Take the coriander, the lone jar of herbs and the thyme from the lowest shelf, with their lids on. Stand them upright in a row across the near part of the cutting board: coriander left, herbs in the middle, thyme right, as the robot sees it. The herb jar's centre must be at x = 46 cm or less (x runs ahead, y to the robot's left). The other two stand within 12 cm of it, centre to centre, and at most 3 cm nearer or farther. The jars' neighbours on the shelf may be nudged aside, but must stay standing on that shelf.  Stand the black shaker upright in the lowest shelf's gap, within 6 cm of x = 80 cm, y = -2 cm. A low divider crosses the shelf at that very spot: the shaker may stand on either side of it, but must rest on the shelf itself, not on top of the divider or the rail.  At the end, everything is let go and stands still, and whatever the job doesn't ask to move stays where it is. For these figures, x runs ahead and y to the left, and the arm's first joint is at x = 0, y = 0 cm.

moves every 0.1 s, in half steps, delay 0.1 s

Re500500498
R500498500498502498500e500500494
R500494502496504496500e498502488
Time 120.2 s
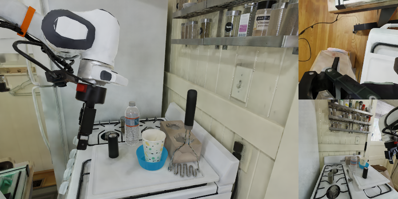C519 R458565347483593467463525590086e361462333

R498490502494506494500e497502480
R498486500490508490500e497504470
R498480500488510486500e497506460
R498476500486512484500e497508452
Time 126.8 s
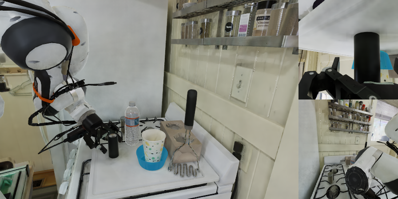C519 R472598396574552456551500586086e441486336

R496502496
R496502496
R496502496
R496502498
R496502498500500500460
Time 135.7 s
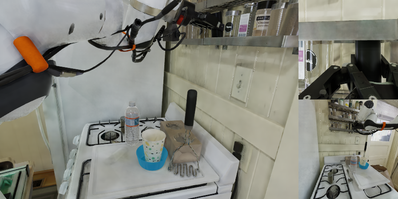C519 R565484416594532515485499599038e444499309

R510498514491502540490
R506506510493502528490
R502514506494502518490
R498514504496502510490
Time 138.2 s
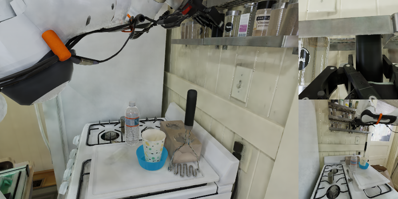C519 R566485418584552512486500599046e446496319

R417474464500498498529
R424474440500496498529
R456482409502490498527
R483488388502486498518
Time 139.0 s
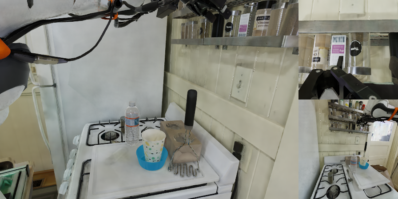C519 R559479396583554515480503598075e438497302

R489490476508482496500
R484490496506486496500
R482488504506490496500
R482486504506492494500
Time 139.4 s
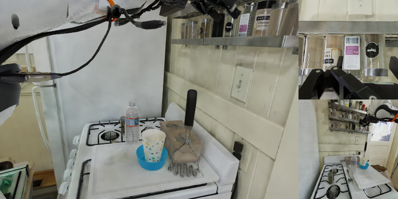C519 R560479390582554520475501597075e438501297

R484486502506494494500
R486486500506494494500
R490490496504496496500
R494494494
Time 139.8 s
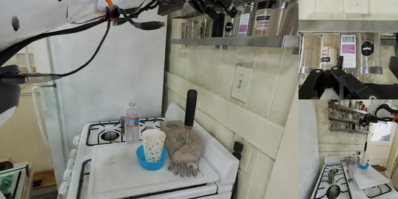C519 R559478391582553523473500596075e438502296

R498498494
hold
hold
R504498500
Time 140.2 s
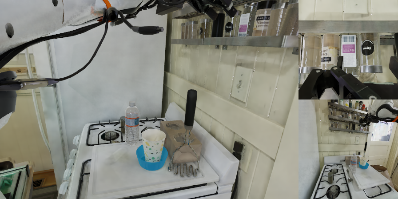C519 R558478391582552524472499596075e437503294

R504496500
R504496500
R504496502
R502498502
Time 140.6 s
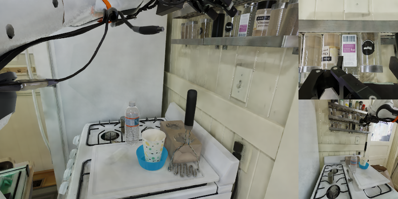C519 R558478390582552524472500596075e437503294

hold
hold
hold
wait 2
R504498498
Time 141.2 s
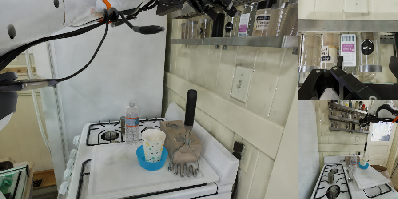C519 R558478391582552524472500596075e437503295

R504498498
R506508506500500500473
R508518514500500500473
R513534526500500500475
R517546536500500500484
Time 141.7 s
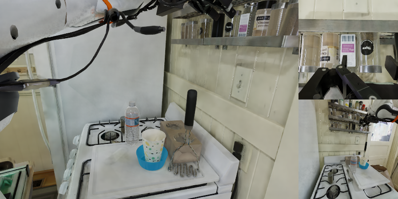C519 R558478392582552524472501596059e438503295

R519542534502500500493
R521532527
R520520517
R522512511
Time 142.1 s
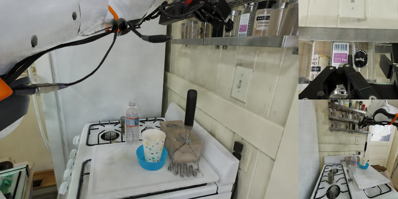C519 R561484396582552523472502596047e440504297

R518506514
R512506516
R511506520
R509506520
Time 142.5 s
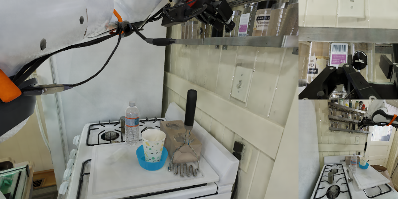C519 R563485397582552523472502596047e441504299

R518506518
R526504515
R530504513
R532504511
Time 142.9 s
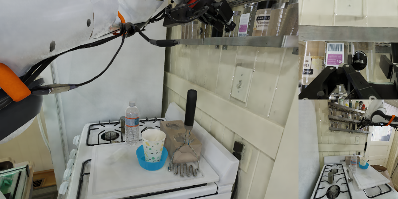C519 R564485399582552523472501596047e443505301

R524504509
R516502506
R510502504
R508502502
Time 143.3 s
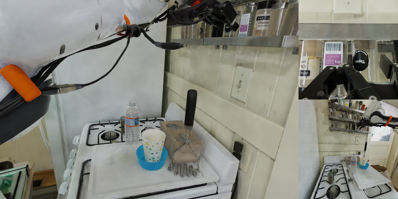C519 R567485400582552524472500596047e444505303

R508504502
R508504502
R506504502
R504502500
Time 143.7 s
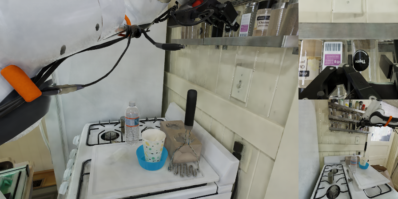C519 R568485400582552524472500596047e444505303

hold
hold
hold
hold
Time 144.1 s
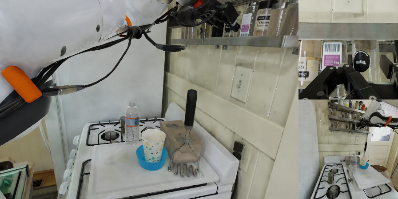C519 R568485400582552524472500596047e444505303

R500500500500500500460
R500500500500500500460
R500500500500500500460
R498500502500500500460
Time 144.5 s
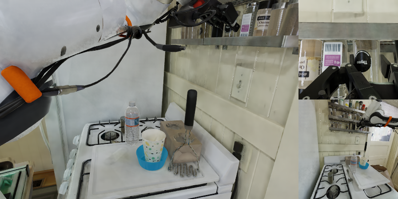C519 R568485400582551524472500596042e444505303

R498500502500500500460
R498500502500500500460
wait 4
R500492500502500496490
R500482500504500490490
R498480498507502476490
